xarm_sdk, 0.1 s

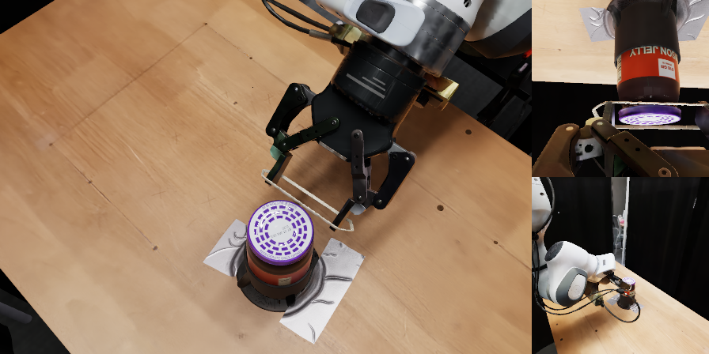R 629 107 136, 76 12 -64, -16 99 -1, 77. Camera 796 236 597, -31 -34 -89, -74 67 0
arm.set_servo_cartesian([629.1, 106.8, 136.5, -179.4, 50.4, -170.5])
arm.set_gripper_position(747)

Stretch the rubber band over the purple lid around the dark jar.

arm.set_servo_cartesian([641.7, 109.6, 130.6, -179.7, 49.7, -170.8])
arm.set_gripper_position(744)
